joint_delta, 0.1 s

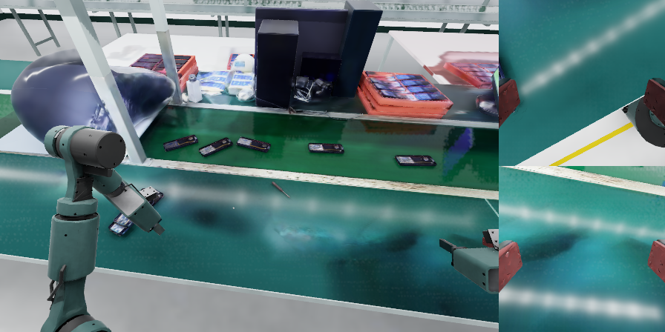R joints 122 -58 63 131 0 -85 -145, 562 -474 139, 76 -9 -64, -1 -99 13, 79. L joints -142 -118 107 -105 16 129 22, 625 249 119, 15 -12 -98, -62 -79 0, 79. Base. Camera 301 -2 620, 72 1 -69, 1 -100 0

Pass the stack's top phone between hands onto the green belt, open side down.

R500500500500500500500499 L500500500500500500500499 B509495507
